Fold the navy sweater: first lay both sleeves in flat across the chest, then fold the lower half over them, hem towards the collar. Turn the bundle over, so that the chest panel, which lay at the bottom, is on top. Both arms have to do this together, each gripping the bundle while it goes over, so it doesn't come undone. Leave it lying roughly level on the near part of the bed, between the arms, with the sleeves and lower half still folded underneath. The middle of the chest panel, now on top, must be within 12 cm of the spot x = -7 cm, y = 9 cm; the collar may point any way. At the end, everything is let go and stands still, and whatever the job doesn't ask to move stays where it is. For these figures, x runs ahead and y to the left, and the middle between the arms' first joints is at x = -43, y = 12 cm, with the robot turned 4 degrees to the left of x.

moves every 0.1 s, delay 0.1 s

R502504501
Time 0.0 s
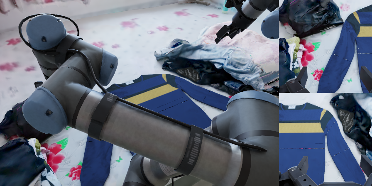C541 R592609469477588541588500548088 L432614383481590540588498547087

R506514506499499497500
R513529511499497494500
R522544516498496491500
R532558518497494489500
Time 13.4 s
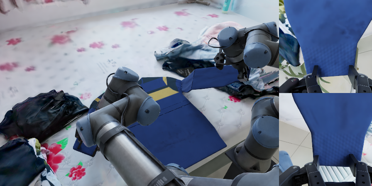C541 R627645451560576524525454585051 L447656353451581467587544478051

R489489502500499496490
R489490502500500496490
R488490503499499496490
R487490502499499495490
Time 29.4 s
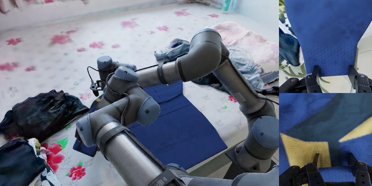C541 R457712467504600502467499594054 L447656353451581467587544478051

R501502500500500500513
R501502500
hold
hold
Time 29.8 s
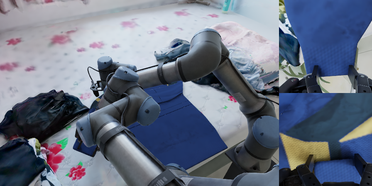C541 R458713467504600502467499594071 L447656353451581467587544478051

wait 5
R500494500
R500488500
R500482500
R498480500
R499486500
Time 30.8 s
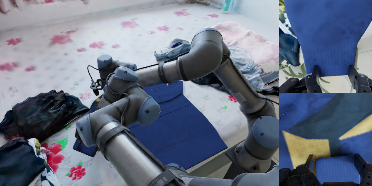C541 R458710467504600502467499594071 L447656353451581467587544478051

R499487500500500500472
R499487500500500500472
R499485500500500500474
R499486500500500501489
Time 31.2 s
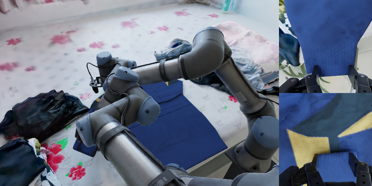C541 R458706467505600502467499594048 L447656353451581467587544478051

R499487500
R499488500
R499489500
R499489500
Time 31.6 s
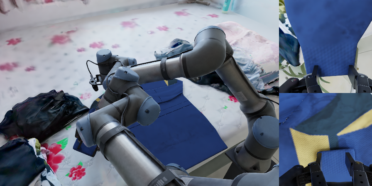C541 R458703467504600502467499594042 L447656353451581467587544478051

R499490500
R499491499
R499491500
R499491500
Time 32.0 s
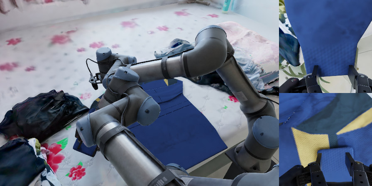C541 R458701467504600502467499594042 L447656353451581467587544478051

R499492500
R499493499
R499493499
R499493499
